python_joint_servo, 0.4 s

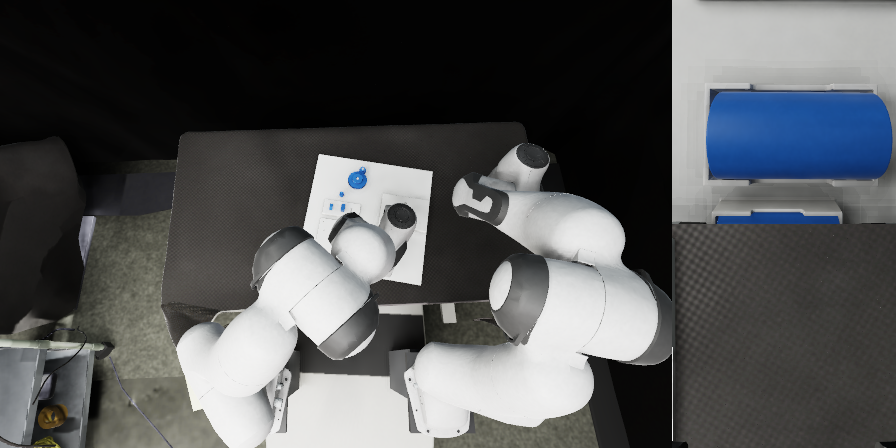R joints -18 6 1 -144 -1 149 39, 449 -384 161, 0 0 -100, -18 -98 0, 76. L joints -55 32 7 -130 -12 161 -72, 364 -122 29, 0 0 -100, 98 -18 0, 62. Camera 48 29 1173, 32 0 -95, 0 -100 0
right.servo_j([-0.314, 0.103, 0.023, -2.505, -0.017, 2.607, 0.686])
right.gripper.move(0.076)
left.servo_j([-0.955, 0.555, 0.127, -2.275, -0.210, 2.818, -1.257])
left.gripper.move(0.062)

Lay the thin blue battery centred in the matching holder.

right.gripper.move(0.077)
left.servo_j([-0.972, 0.463, 0.154, -2.304, -0.188, 2.755, -1.268])
